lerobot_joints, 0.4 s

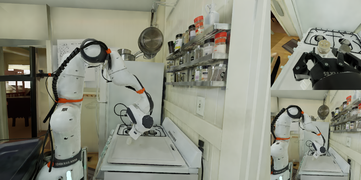R joints 1 6 -7 -149 81 120 29, 438 140 130, 18 84 -50, 98 -21 1, 69. Camera 79 -596 510, 43 90 -7, 90 -43 5
{"j1.pos": 0.6, "j2.pos": 5.6, "j3.pos": -6.6, "j4.pos": -148.6, "j5.pos": 80.7, "j6.pos": 119.8, "j7.pos": 29.4, "grip.pos": 80}

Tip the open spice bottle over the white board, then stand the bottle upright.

{"j1.pos": 0.5, "j2.pos": 5.3, "j3.pos": -6.6, "j4.pos": -149.1, "j5.pos": 80.6, "j6.pos": 119.7, "j7.pos": 29.7, "grip.pos": 80}
